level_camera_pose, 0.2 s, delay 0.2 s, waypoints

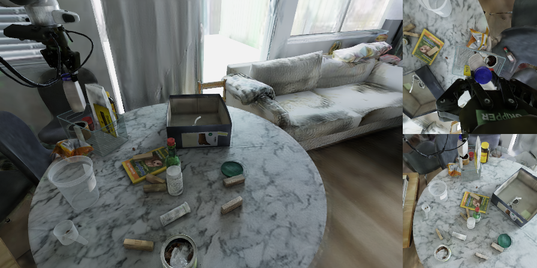R -463 260 711, 0 100 2, -96 -1 29, 40. Camera 570, 0 58 82, 100 -1 0
R384565428500600502404499529040

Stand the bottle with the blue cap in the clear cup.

R390564408500600500401500517000
